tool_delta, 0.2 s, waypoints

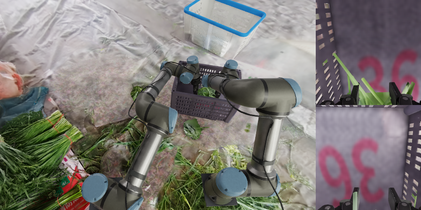R 425 1074 807, -6 100 -5, -23 -6 -97, 45. L 292 1086 841, 22 97 -13, 22 8 97, 45. Camera 1237, -1 83 56, 100 1 0

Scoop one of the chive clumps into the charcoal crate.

R503500511500500500499 L500501511500501500499
